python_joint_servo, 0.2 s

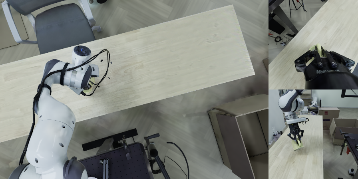R joints -18 48 0 -85 19 108 28, 593 -116 136, -29 41 -86, 82 57 0, 17. Camera 441 -403 1097, 4 -2 -100, -30 -95 0
arm.servo_j([-0.309, 0.829, -0.007, -1.482, 0.327, 1.878, 0.493])
arm.gripper.move(0.017)

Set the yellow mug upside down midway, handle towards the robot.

arm.servo_j([-0.167, 0.665, -0.018, -1.768, 0.167, 2.186, 0.382])
arm.gripper.move(0.000)
